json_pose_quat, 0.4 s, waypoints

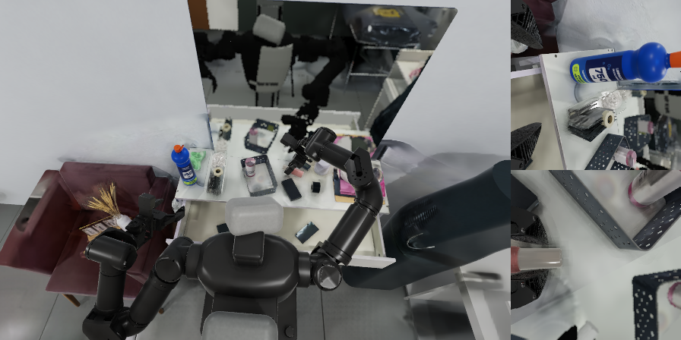R 553 -148 14, 14 32 -94, 91 -42 0, 33. L 272 340 128, 80 -21 -56, -25 -97 0, 92. Camera -194 -28 1129, 55 3 -84, 7 -100 1
{"right": {"position": [0.553, -0.148, 0.014], "rotation": [0.096, -0.829, -0.530, -0.147], "gripper": 0.033}, "left": {"position": [0.272, 0.340, 0.128], "rotation": [0.058, 0.875, -0.113, 0.467], "gripper": 0.092}}

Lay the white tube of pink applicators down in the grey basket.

{"right": {"position": [0.534, -0.157, 0.106], "rotation": [0.096, -0.829, -0.530, -0.149], "gripper": 0.032}}
